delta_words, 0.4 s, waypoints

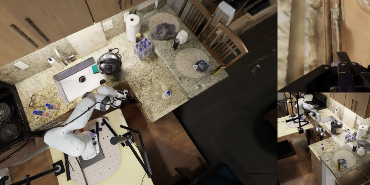R -23 1550 360, 81 56 -20, -59 74 -34, 0. Camera 1458, 0 96 30, 100 0 0

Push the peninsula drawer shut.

R right 19 up 3 away 13 ccw 1 open 1
